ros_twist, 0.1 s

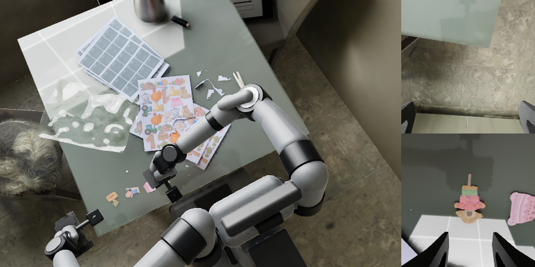R 244 170 71, 0 0 -100, -11 99 0, 36. L 192 500 108, 0 0 -100, -99 -15 0, 87. Camera 33 128 1391, 21 -11 -97, -46 -89 0

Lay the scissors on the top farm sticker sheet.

right_twist: {linear: {x: 0.000, y: 0.000, z: 0.000}, angular: {x: 0.00, y: 0.00, z: 0.00}}
right_gripper: {position: 0.036}
left_twist: {linear: {x: 0.000, y: 0.000, z: 0.000}, angular: {x: 0.00, y: 0.00, z: 0.00}}
left_gripper: {position: 0.088}
